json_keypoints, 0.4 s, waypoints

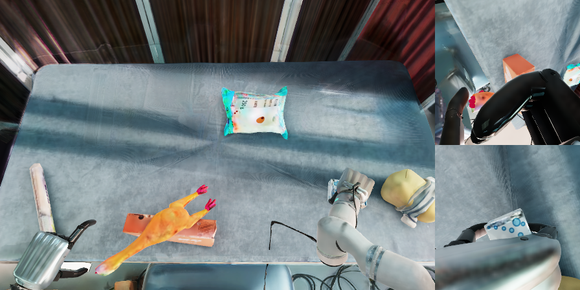R 446 -373 51, 7 15 -99, 80 -60 -4, 60, tips 1 88 126, -8 138 145, -16 79 91, -33 80 77, -49 79 65. L 301 295 151, 31 -52 -80, 86 -20 47, 104, tips -9 66 144, -5 158 149, 11 78 90, 26 80 78, 42 87 67. Camera 188 -36 863, 47 1 -88, -3 -100 -3
{"right": {"points": [437.5, -391.2, 169.4, 414.1, -348.7, 52.6, 478.2, -397.1, 49.8], "thumb": [1.3, 87.6, 125.9], "index": [-8.2, 137.8, 144.9], "middle": [-16.3, 79.5, 91.4], "ring": [-32.7, 79.7, 77.3], "little": [-48.8, 78.7, 65.4]}, "left": {"points": [263.9, 357.0, 246.5, 354.6, 282.5, 179.7, 247.7, 307.1, 122.1], "thumb": [-9.2, 65.9, 144.5], "index": [-4.7, 158.2, 148.8], "middle": [11.2, 78.4, 90.0], "ring": [26.2, 79.8, 78.4], "little": [41.6, 87.2, 66.7]}}

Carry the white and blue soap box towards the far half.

{"right": {"points": [528.2, -362.1, 167.7, 519.8, -332.9, 50.3, 549.6, -350.9, 48.8], "thumb": [1.3, 87.1, 126.3]}}
